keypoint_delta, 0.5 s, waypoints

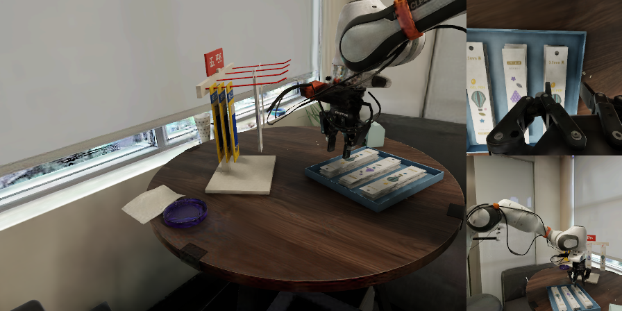R 243 328 734, -9 100 1, -51 -5 86, 47. Camera 386, -4 39 92, 100 9 0

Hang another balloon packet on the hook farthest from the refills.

R506510500517497501523504494
